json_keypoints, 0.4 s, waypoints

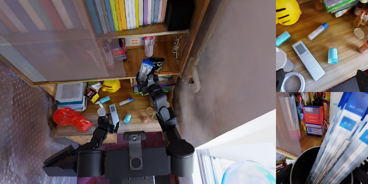R 441 -64 553, 89 40 -21, 41 -91 -1, 79. L 294 159 253, 70 -32 -64, -43 -91 -1, 99. Camera -47 -24 1391, 43 -1 -90, -6 -100 -2
{"right": {"points": [333.7, -112.6, 578.4, 420.4, -19.4, 553.4, 460.8, -109.5, 552.7]}, "left": {"points": [210.2, 197.7, 330.0, 268.4, 104.9, 252.8, 319.2, 213.0, 253.5]}}

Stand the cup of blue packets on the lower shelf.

{"right": {"points": [410.6, -98.0, 606.5, 499.1, -10.1, 576.0, 535.3, -94.0, 576.2]}, "left": {"points": [210.3, 197.8, 330.1, 268.4, 104.7, 253.0, 319.4, 213.3, 253.7]}}
